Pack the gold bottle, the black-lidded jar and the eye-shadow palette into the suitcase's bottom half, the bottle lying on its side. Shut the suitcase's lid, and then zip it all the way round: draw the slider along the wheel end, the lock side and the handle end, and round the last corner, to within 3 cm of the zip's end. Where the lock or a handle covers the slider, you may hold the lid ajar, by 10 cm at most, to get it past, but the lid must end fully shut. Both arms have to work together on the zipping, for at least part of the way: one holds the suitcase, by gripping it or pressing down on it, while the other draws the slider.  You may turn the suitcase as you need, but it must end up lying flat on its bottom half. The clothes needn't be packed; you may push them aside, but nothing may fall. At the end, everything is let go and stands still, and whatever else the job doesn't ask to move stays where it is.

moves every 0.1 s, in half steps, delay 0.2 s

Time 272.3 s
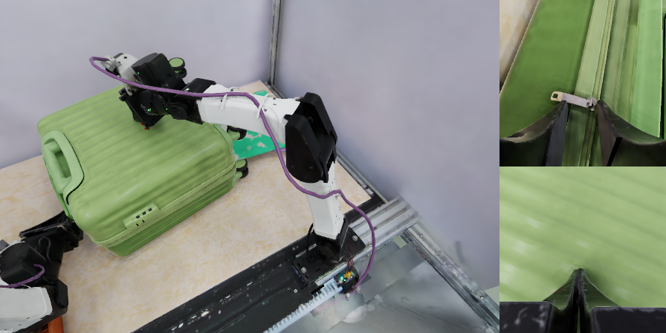C553 R425621384419542542546500589000 L384659335467522592493402520029

R505532498496500491500 L505480507508502502500
R505532496496500491500 L503482506508502502500
R505532496496500491500 L503482506508502502500
R504532498496500491500 L503482506508502502500
R505532498496500491500 L504482505506502501500
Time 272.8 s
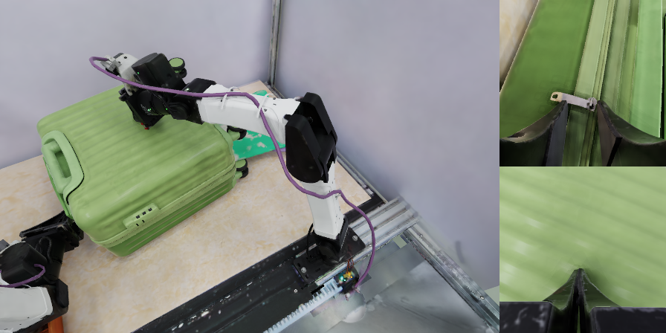C553 R425621384419542542546500589000 L384659335467521592492402520028

R505532498496500491500 L504484505505502503500
R504532498496500491500 L504484505505502503500
R505532496496500491500 L502484504
R505532496496500491500 L502486504
R505532498496500491500 L502486504
R505532498496500491500 L502486504
R505532498496500491500 L502486504
R505532496496500491500 L502486504
R505532496496500491500 L502486504
R505532498496500491500 L502486504
R505532498496500491500 L502488504
R505532498496500491500 L502488504
R505532496496498491500 L502488504
R505532496496500491500 L502488504
R504532498496500491500 L502488504
R504532498496500491500 L502488504
R505532498496500491500 L502488504
R505532498496500491500 L502488504
R505532498496500491500 L502488504
R505532496496500491500 L502488504
R505532496496500491500 L501486503
R505532496496498491500 L500482504
R505532498496500491500 L500482504
R505532498496500491500 L500482504
R504532498496500491500 L500482504
R505532496496500491500 L500482504
R505532496496500491500 L500482504
R505532498496500491500 L500482504
R505532498496500491500 L500482504
R505532498496500491500 L500482504
R505532496496500491500 L500482504
R505532496496498491500 L500482504
R505532496496498491500 L500482504
R505532498496500491500 L500482504
R505532498496500491500 L500482504
R505532498496500491500 L497484501
R505532496496500491500 L493484496
R505532496496500491500 L493484496
R505532496496500491500 L495484497
R505532498494500490500 L495484497
R505532498496500491500 L495484497
R504532498496500491500 L495484497
R505532496496498491500 L495484497
R505532496496498491500 L495484497
R505532498496500491500 L497486498
